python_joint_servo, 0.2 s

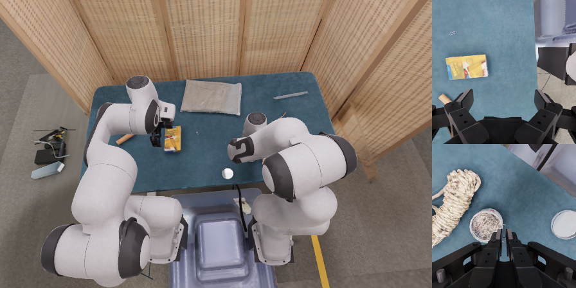R joints -12 -5 30 -163 7 158 108, 347 -150 83, 0 -1 -100, -63 77 -1, 6. L joints -1 -40 0 -154 -1 112 45, 324 241 302, -3 -1 -100, -100 2 3, 85. Camera -178 -7 1217, 45 2 -89, 2 -100 -1
right.servo_j([-0.206, -0.091, 0.518, -2.848, 0.114, 2.764, 1.877])
right.gripper.move(0.006)
left.servo_j([-0.011, -0.705, -0.007, -2.690, -0.019, 1.961, 0.792])
left.gripper.move(0.085)

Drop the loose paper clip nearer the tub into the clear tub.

right.servo_j([-0.244, -0.031, 0.505, -2.830, 0.045, 2.801, 1.893])
right.gripper.move(0.000)
